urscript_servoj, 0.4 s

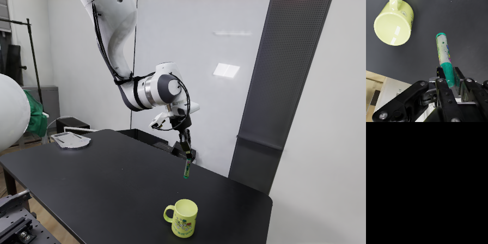R joints 38 22 -45 -131 -8 158 68, 570 -121 254, 14 -33 -93, 91 42 -1, 17. Camera -14 -370 573, 85 43 -29, 48 -87 13
servoj([0.6578, 0.3888, -0.7867, -2.2870, -0.1449, 2.7577, 1.1940])
rq_move(206)

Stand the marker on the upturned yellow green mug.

servoj([0.7433, 0.2381, -0.9665, -2.4808, -0.3150, 2.8379, 1.2233])
rq_move(254)
